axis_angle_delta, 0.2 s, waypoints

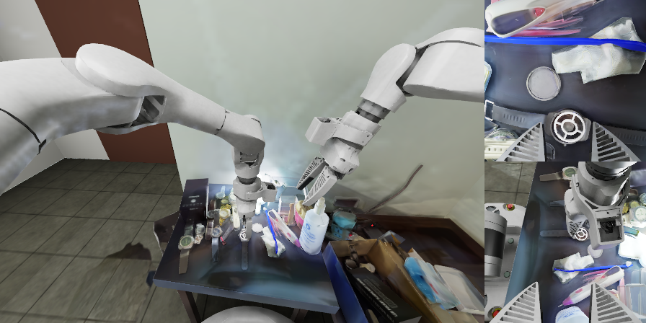R 419 -151 272, 0 37 -93, 100 0 0, 55. L 470 10 45, 0 0 -100, -99 -15 0, 50. Base. Camera 43 26 618, 84 0 -54, 0 -100 0

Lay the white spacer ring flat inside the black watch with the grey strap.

right position: 0.0 0.0 0.0; rotation: 0.36 0.87 0.35 0.1; gripper: 5.4
left position: 0.1 0.0 0.5; rotation: 0.05 0.94 0.35 0.2; gripper: 5.3
base: 0.0 0.0 0.0
